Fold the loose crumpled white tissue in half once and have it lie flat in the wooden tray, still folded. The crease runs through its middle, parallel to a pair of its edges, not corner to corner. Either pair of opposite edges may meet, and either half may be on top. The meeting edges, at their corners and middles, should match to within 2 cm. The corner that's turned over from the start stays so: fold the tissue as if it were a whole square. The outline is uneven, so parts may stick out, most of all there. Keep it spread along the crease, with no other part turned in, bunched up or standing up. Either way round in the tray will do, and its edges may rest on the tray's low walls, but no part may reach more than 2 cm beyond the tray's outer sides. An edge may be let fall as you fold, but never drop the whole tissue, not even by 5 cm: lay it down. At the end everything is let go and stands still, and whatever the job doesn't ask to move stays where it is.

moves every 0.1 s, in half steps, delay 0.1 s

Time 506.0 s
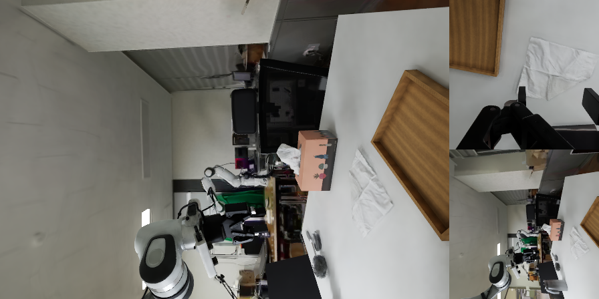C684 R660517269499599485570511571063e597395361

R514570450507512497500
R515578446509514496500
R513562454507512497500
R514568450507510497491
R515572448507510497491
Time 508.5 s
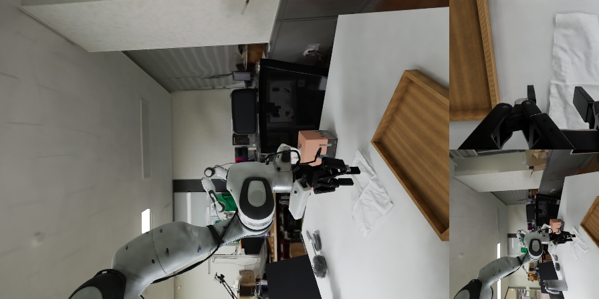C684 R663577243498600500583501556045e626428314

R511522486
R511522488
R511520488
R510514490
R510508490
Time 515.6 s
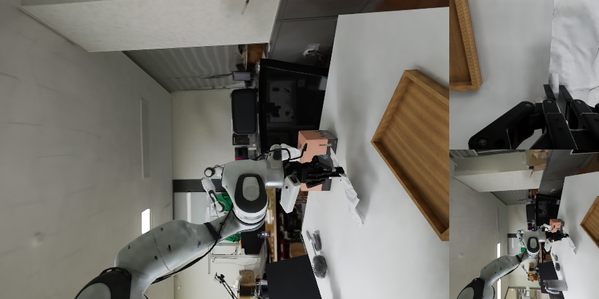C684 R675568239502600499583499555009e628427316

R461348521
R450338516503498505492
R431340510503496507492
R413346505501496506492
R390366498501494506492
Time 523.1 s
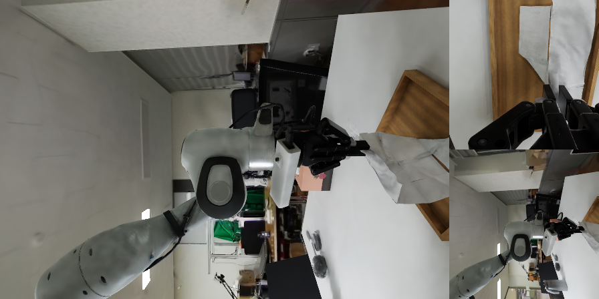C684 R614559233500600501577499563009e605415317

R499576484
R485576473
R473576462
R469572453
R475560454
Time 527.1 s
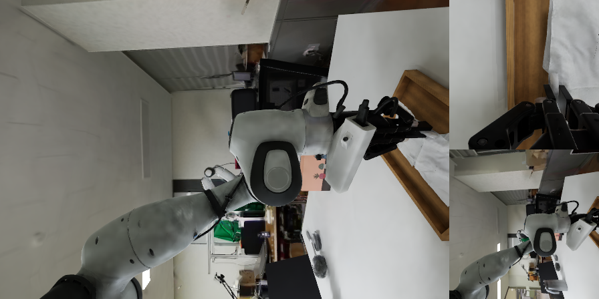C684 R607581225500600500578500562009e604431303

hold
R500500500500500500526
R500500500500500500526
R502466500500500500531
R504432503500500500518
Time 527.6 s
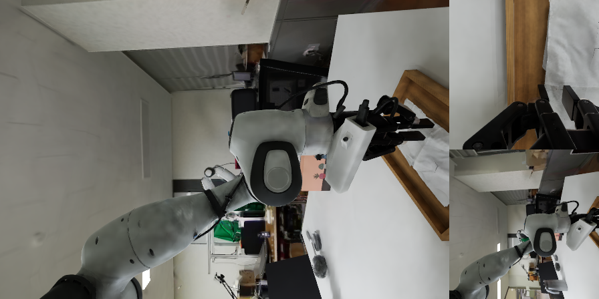C684 R607581225500600500578500562033e604429304

R509398508500500500520
R511372515500500500513
R518358524502500502528
R520354531502500502517
R523354535501500504531
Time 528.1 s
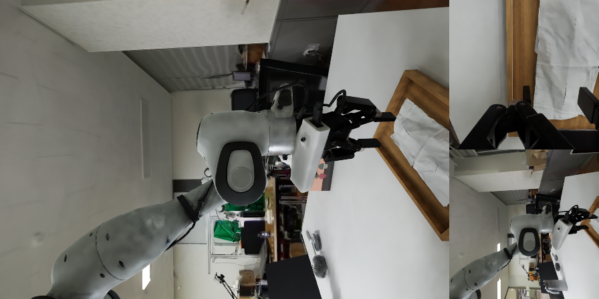C684 R610560225503600500578498563067e603419313

R521358535501502506519
R511402529500502508515
R500444518500504508500
R492484511500504508500
R487506503500504508500
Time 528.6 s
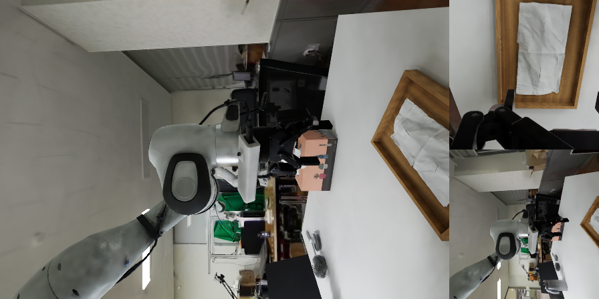C684 R614541230504600500577497563085e602408325

R488512498500504508500
R491508494498502508500
R496506491499502506500
R498506489
R500506490
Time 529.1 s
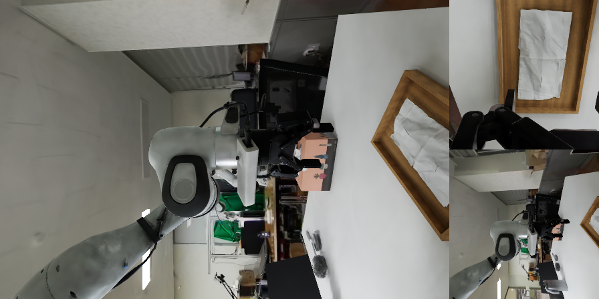C684 R613542231501600501578499562085e602408326

R500506490
R500504490
R500502490
R500502490
R501500494
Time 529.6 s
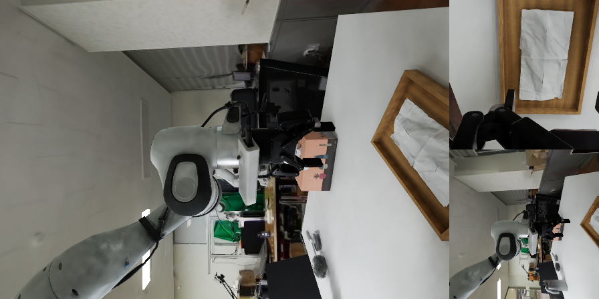C684 R613542230500600500578500562085e602408325

hold
hold
hold
hold
hold
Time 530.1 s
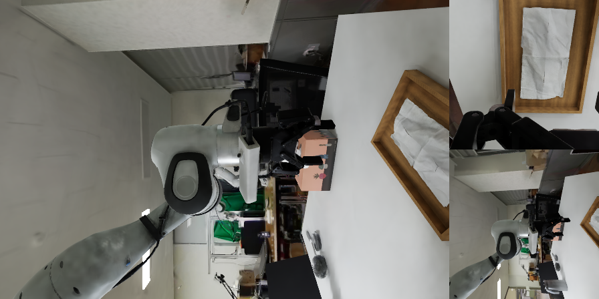C684 R613543230500600500578500562085e602409325

hold
hold
hold
hold
hold
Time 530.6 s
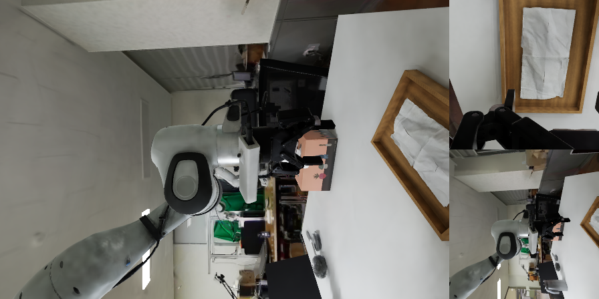C684 R613543230500600500578500562085e602409325

hold
hold
hold
hold
hold
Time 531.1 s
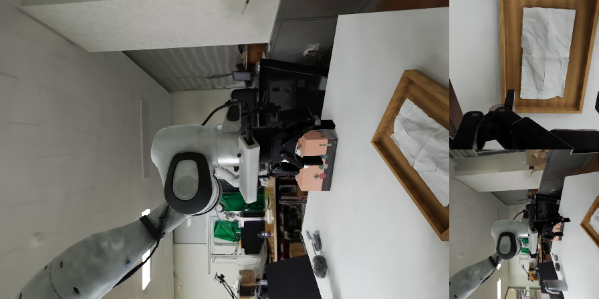C684 R613543230500600500578500562085e602409325

done
